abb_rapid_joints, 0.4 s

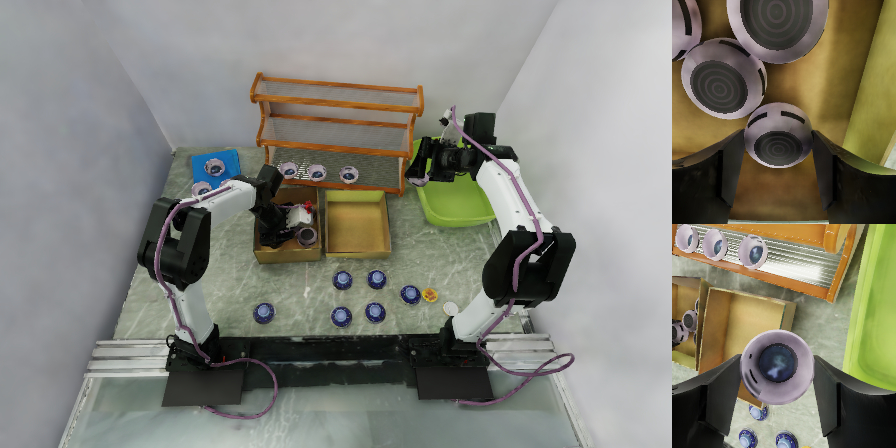R joints -3 98 88 -39 -27 5, 430 -247 217, 62 43 -66, 20 -90 -39, 64. L joints -21 111 75 -47 17 65, 337 162 35, 3 -32 -95, -100 -7 -1, 64. Camera -129 6 854, 53 -3 -85, -2 -100 2
T_ROB_R: MoveAbsJ [-3.1,97.8,88.0,-39.2,-27.5,4.6], vmax, fine, tool0;
T_ROB_R: g_MoveTo 64.2;
T_ROB_L: MoveAbsJ [-20.7,110.6,74.9,-46.9,16.9,64.7], vmax, fine, tool0;
T_ROB_L: g_MoveTo 64.3;

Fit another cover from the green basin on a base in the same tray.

T_ROB_R: MoveAbsJ [-1.5,97.2,86.4,-41.4,-27.7,8.7], vmax, fine, tool0;
T_ROB_R: g_MoveTo 50.3;
T_ROB_L: MoveAbsJ [-21.0,111.0,74.3,-46.4,16.0,64.6], vmax, fine, tool0;
T_ROB_L: g_MoveTo 50.1;
